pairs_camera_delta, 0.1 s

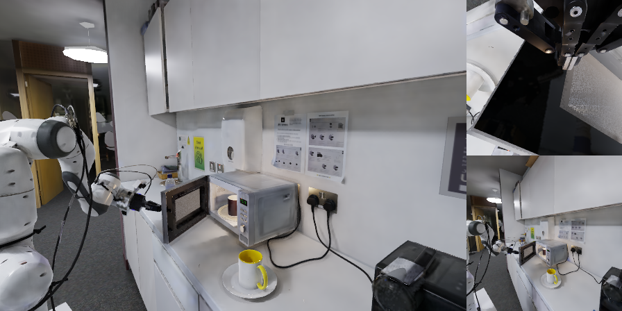R -309 257 1070, 94 31 13, -17 12 98, 1. Camera 548, -1 -99 -14

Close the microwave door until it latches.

position x=+31 y=+1 z=-27 rotation rx=-8.0 ry=-4.5 rz=-2.8 grip=-1
